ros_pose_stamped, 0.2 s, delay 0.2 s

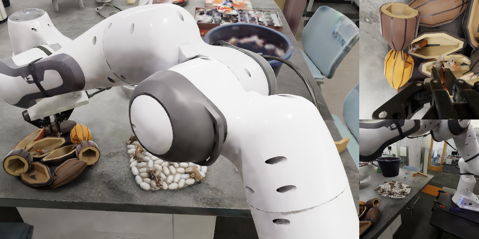R 534 538 117, 8 10 -99, -54 84 4, 15. Camera -124 199 717, 76 -1 -65, 0 -100 1
pose: {position: {x: 0.5335, y: 0.5379, z: 0.1166}, orientation: {x: -0.278, y: 0.958, z: 0.036, w: 0.052}}
gripper: {position: 0.0152}

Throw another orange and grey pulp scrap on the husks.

pose: {position: {x: 0.5481, y: 0.5650, z: 0.0776}, orientation: {x: -0.276, y: 0.959, z: 0.035, w: 0.059}}
gripper: {position: 0.0001}
